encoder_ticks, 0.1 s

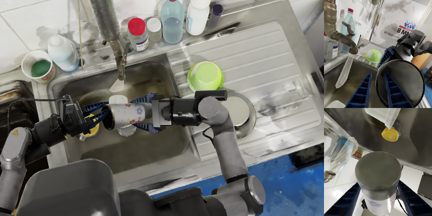R joints -5 -38 -1 -88 -102 68 -22, 362 -161 282, 34 85 -41, -90 17 -39, 68. L joints -26 18 -25 -70 -59 -54 -8, 393 -79 318, 22 -97 -2, -90 -21 38, 27. Camera 32 -171 1433, 27 -7 -96, -25 -97 0
1986,1613,2037,1050,886,2823,1802,68,1757,2249,1767,1256,1374,1430,1958,27

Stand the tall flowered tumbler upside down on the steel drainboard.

1986,1613,2037,1050,886,2823,1802,28,1763,2256,1769,1250,1377,1425,1958,28
